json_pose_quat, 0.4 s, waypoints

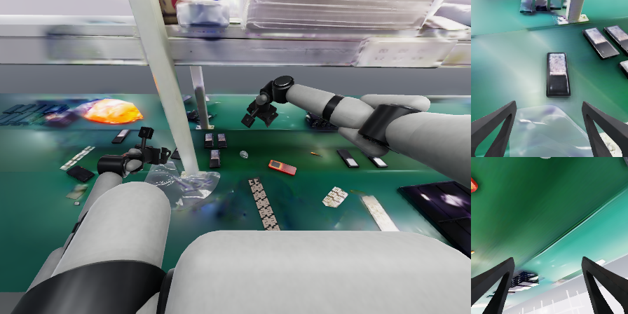R 671 -65 183, 37 -13 -92, 69 71 18, 79. L 545 392 96, 81 -14 -57, -17 -98 -1, 80. Base. Camera 65 59 566, 69 0 -72, 0 -100 1
{"right": {"position": [0.671, -0.065, 0.183], "rotation": [0.197, 0.384, 0.902, 0.014], "gripper": 0.079}, "left": {"position": [0.545, 0.392, 0.096], "rotation": [0.037, 0.882, -0.079, 0.463], "gripper": 0.080}, "base": [0.000, 0.000, 0.000]}

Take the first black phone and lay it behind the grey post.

{"done": true}
